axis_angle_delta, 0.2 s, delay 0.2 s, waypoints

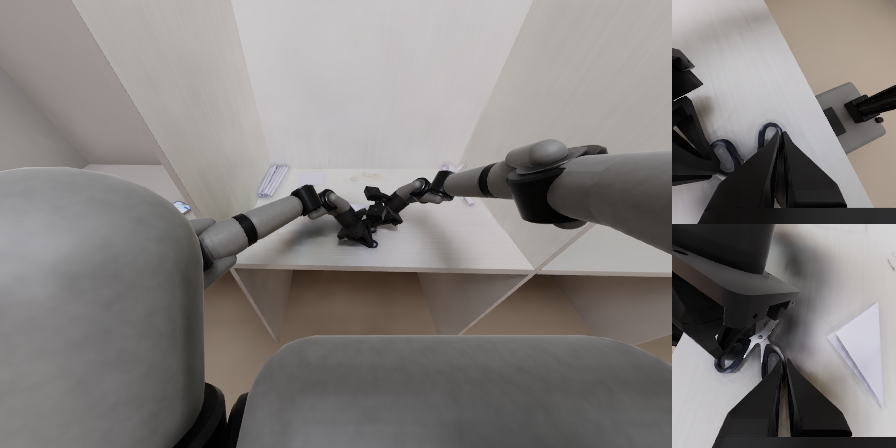R 551 -50 15, -12 66 -74, 98 18 0, 6. L 472 -40 16, -27 -62 -74, -91 41 0, 5. Base. Camera 66 59 512, 70 0 -71, 0 -100 0

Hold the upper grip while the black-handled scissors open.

right position: -0.4 -0.4 0.0; rotation: 0.01 -0.07 -1.00 8.0; gripper: 0.0
left rotation: 0.09 -0.01 1.00 1.9; gripper: 0.0
base: 0.0 0.0 0.0
